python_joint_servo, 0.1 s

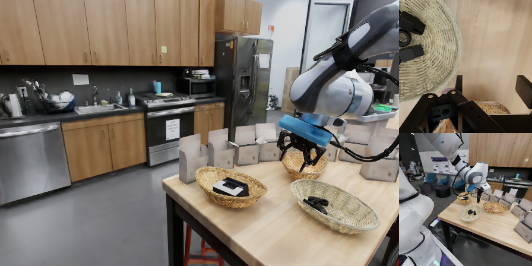R joints -58 -10 49 -141 24 147 43, 515 -76 100, 23 6 -97, 92 31 23, 67. Camera 77 516 423, 84 -45 -31, -47 -88 1
arm.servo_j([-1.019, -0.174, 0.855, -2.458, 0.427, 2.557, 0.759])
arm.gripper.move(0.067)

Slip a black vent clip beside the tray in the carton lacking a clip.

arm.servo_j([-0.994, -0.300, 0.793, -2.537, 0.488, 2.353, 1.008])
